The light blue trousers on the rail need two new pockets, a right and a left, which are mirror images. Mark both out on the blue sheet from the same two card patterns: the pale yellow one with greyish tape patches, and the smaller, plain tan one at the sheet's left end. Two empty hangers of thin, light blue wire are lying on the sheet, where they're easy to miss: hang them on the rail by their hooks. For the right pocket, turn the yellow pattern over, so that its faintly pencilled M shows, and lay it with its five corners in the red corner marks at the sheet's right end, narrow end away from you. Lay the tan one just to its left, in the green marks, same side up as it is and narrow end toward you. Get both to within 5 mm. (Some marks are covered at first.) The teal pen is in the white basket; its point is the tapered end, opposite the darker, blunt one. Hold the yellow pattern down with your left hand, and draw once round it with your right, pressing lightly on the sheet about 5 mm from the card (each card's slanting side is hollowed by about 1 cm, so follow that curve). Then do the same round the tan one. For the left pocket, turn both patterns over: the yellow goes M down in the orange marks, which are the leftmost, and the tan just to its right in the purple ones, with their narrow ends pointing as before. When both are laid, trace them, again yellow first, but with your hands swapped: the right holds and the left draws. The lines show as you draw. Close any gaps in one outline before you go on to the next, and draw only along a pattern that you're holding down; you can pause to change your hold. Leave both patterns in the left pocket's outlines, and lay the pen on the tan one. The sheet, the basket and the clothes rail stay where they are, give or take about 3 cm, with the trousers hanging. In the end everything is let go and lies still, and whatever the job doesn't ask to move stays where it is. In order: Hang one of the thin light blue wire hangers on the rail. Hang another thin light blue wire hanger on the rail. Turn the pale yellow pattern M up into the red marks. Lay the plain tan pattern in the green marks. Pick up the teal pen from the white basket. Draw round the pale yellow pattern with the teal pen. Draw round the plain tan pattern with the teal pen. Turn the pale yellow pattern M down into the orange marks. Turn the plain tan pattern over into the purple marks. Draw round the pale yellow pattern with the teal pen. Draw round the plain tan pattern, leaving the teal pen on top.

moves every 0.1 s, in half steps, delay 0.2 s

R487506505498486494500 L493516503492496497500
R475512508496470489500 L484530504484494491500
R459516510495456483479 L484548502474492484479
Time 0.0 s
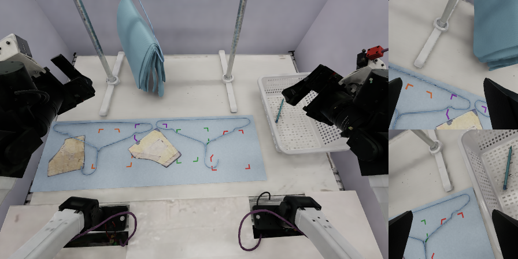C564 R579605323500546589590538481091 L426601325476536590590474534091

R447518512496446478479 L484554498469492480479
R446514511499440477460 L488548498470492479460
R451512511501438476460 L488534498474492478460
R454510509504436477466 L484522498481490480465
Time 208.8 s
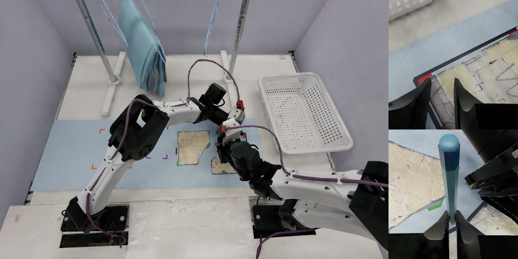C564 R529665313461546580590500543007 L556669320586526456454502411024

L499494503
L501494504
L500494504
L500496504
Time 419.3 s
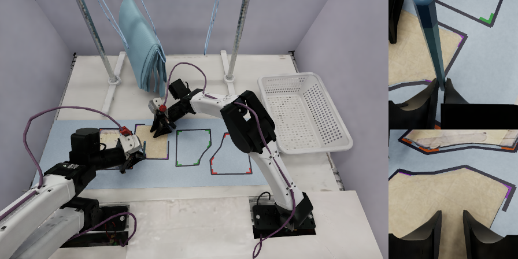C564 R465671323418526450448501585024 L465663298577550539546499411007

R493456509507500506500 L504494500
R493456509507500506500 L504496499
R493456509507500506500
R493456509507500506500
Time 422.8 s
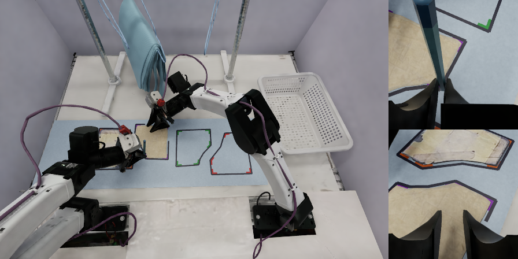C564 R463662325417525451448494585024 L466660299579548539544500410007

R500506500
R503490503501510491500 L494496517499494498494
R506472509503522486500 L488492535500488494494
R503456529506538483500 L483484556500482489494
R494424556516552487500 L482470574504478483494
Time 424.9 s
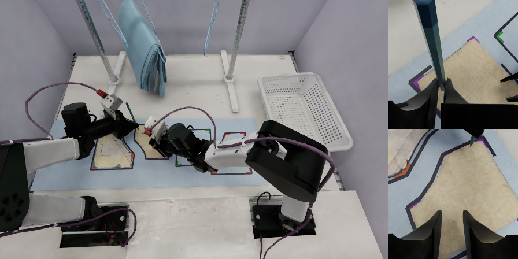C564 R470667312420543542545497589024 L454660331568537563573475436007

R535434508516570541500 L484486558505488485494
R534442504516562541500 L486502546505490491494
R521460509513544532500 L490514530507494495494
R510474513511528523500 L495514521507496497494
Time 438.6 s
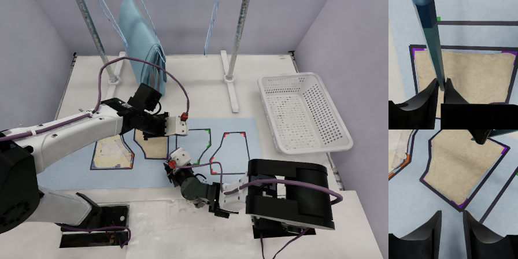C564 R483664295437523574577506564024 L478662320543588520500523403007

R542508488497508499500 L427508495496530566494
R541508488497506499500 L426506499495530564494
R543512489497506497500 L428504503495530564494
R541514490499506496500 L429502505495530564494
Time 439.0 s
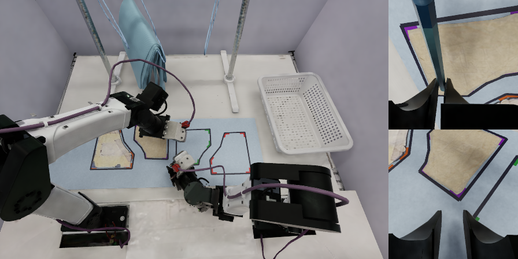C564 R486665292438524574578507563024 L470663322519597517479521404007

R541514490499506496500 L431500504493530565494
R541516488498506494500 L433498505492532566494
R541516490498506494500 L442500506491528559494
R542516492498506494500 L448502505493526554494
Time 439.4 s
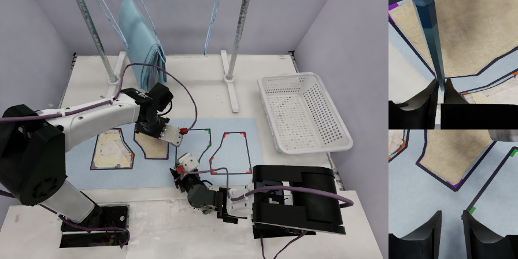C564 R489666290438525574578508562024 L463665324497599516463513408007

R537516496500506494500 L462512496494518539494
R533514498500506496500 L475518491493512526494
R528508500500506496500 L484520487493506516494
R526508500500506496500 L488520485494504513494
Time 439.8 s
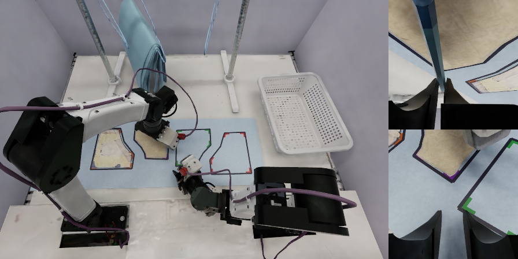C564 R492667289438526574578508562024 L459667327482597515454505412007

R526510500500506496500 L487520484496502512494
R526510500502506495500 L484522482494502513494
R523508499502504495500 L483524479494502513494
R513504501 L480526478493502514494
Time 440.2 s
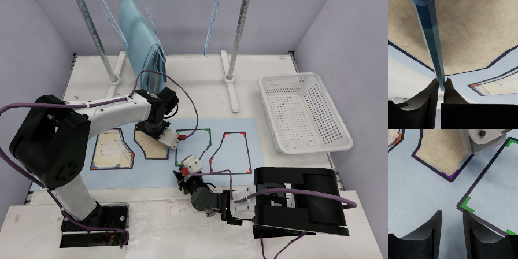C564 R493668289439527575579508561024 L460670328481597515453505412007

R505498502 L480528476493502514494
L480522476494502513494
L480516476494502513494
L480510476494502513494
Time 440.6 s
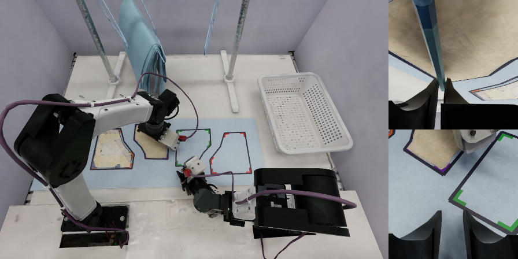C564 R495669289441527576580507560024 L460672328481597515453505412007

L480506478494502513494
L480506478493502514494
L480506476493502514494
L480504478493502514494
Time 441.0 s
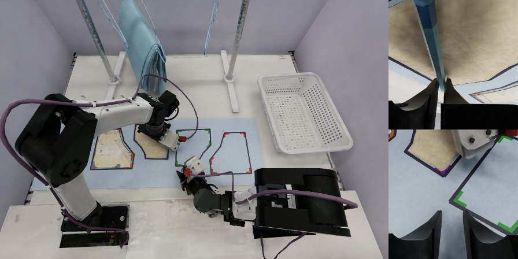C564 R495668289441527576580507560024 L460673328481597516452505412007

L482502481494502511494
L486500486495500509494
L491500493
L497500497
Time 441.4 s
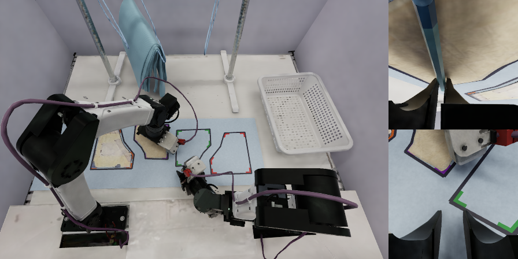C564 R495668289441527576580507560024 L458674326477596514451502413007

hold
hold
hold
L503498503
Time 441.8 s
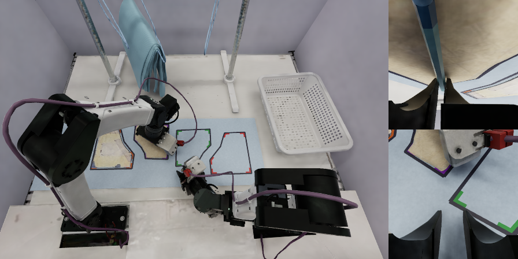C564 R495668289441527576580507560024 L457674325475596513451499413007

L503498503
L503498503
L503498503
L503498503
L503498503
L503498503
L503498503
L503498503
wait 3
R500486500 L503498503501500497534
R500470500 L503498503501500497534
R500458500 L503474501501500497530
R502452499 L501448502
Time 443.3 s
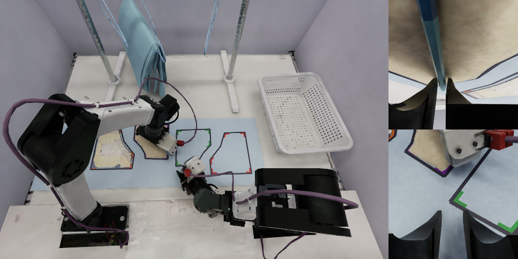C564 R495667289440526576580507560024 L457674325475596513451499413023

R504476499498500494500 L497420493
R504498499498500490500 L493400483
R500512500498500490500 L489412477
R498512501499500492500 L485414467
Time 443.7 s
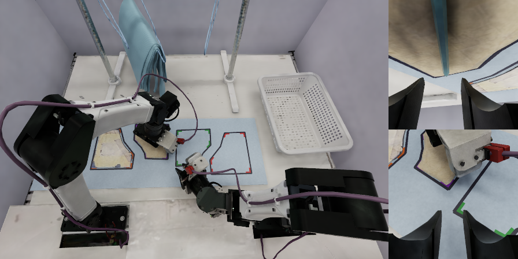C564 R495659289439524576579510560024 L457671326475596513451499413040

R496506501 L483422462
R494504500 L482424460
R494502500 L486438469
R492498501 L486446471
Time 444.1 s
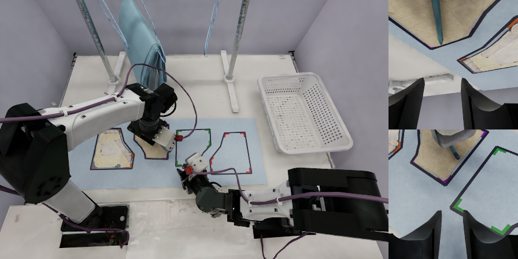C564 R496661289440527576580507560024 L457657323476596515451501413040

R492498501 L487456473
R496500500 L489458477
L492458480
R502504499 L493462481
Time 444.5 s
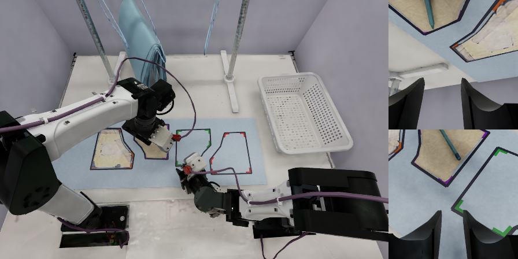C564 R495660289440527576580507560024 L455650320476596514451500413040

R503504501 L493466483
R503504501 L492470484
R502504499 L492470486
R502504499 L492470486
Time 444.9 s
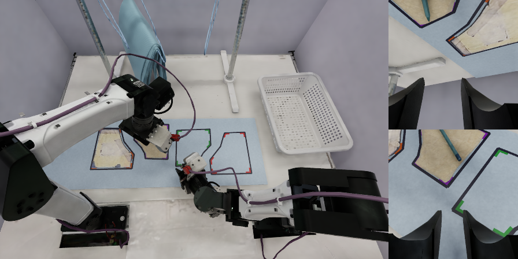C564 R495660289440527576580507560024 L455646318475596513451500413040

L495474487
L496478491
L497484493
L498488494
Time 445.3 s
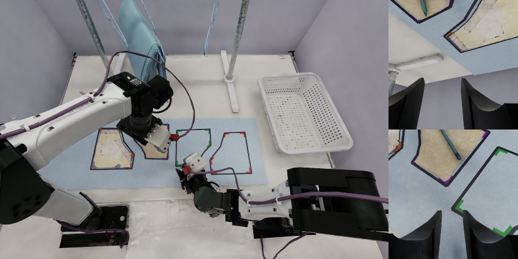C564 R495661289440527576580507560024 L454643317475596513451499413040

L498488494
L498488494
L499490496
L499492496
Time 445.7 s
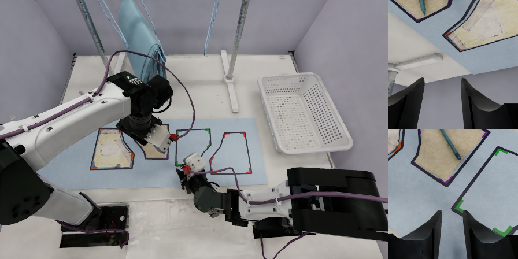C564 R495661289440527576580507560024 L454643317475596513451499413040

hold
hold
hold
hold
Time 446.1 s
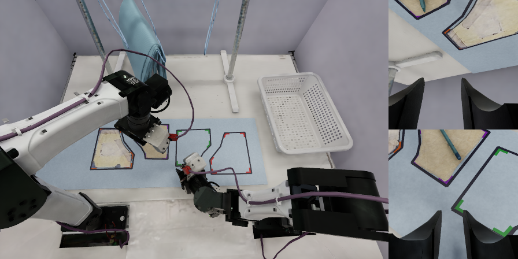C564 R495661289440527576580507560024 L454641316476596514451500413040

hold
hold
hold
hold
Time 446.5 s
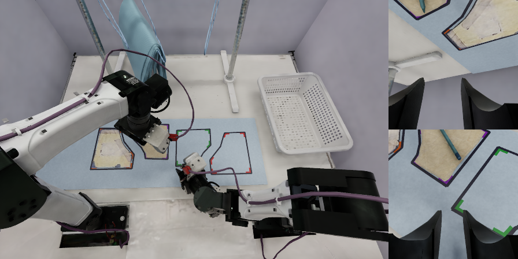C564 R495661289440527576580507560024 L454641316476596513451500413040

hold
hold
hold
hold
